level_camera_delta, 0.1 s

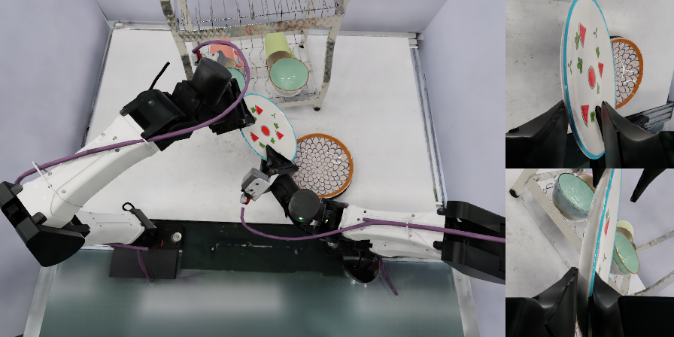R 32 638 244, -55 6 83, 57 -71 42, 9. L -22 578 301, 44 73 53, 85 -53 2, 34. Camera 827, 0 95 30, 100 0 0

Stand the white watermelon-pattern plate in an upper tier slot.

R501492502505501495491 L482487481494493498499
